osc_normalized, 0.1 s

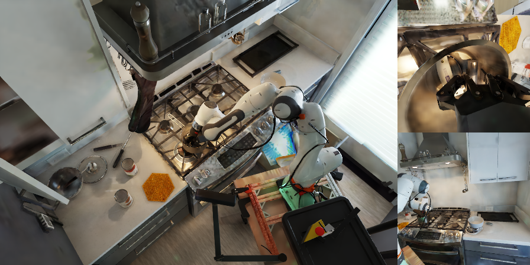R 398 522 82, -13 40 -91, -25 87 42, 39. Camera -319 645 1517, 48 -12 -87, -25 -97 0

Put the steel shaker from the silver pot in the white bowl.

[-0.002, 0.004, -0.009, 0.000, 0.000, 0.000, 0.12]
